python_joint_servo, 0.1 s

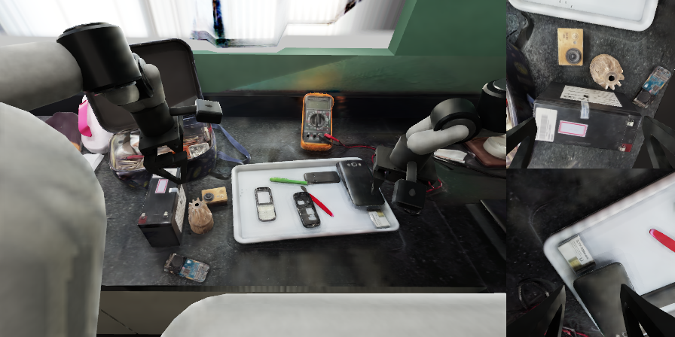R joints -41 80 -44 -123 -24 -37 -74, 396 -227 106, -3 3 -100, 36 93 2, 46. L joints -48 78 -41 -140 13 61 -69, 413 201 177, 1 -17 -99, -97 -25 4, 89. Torso joints 688. Base. Camera 66 59 523, 69 -1 -72, 0 -100 1
right.servo_j([-0.709, 1.391, -0.762, -2.150, -0.418, -0.653, -1.287])
right.gripper.move(0.046)
left.servo_j([-0.839, 1.360, -0.714, -2.444, 0.232, 1.064, -1.210])
left.gripper.move(0.089)
torso.move(0.688)
base.move(0.000, 0.000, 0.000)

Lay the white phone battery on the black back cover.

right.servo_j([-0.690, 1.360, -0.739, -2.116, -0.491, -0.799, -1.268])
right.gripper.move(0.047)
left.gripper.move(0.090)
